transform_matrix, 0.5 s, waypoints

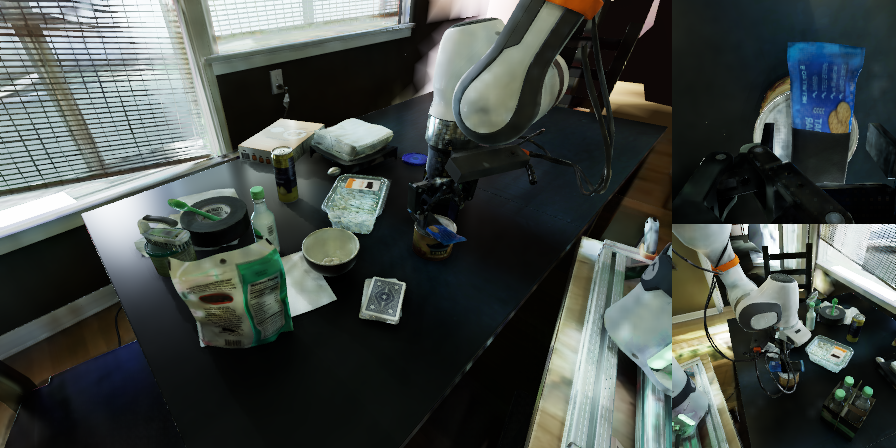R 368 -42 86, 0 0 -100, 51 86 0, 70. Camera 192 502 480, 51 -63 -59, -79 -61 -4
matrix: -0.857 0.515 -0.001 0.368 0.515 0.857 0.003 -0.042 0.003 0.002 -1.000 0.086; gripper: 0.070

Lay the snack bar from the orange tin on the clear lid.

matrix: -0.857 0.515 -0.001 0.373 0.515 0.857 0.001 -0.044 0.001 0.001 -1.000 0.077
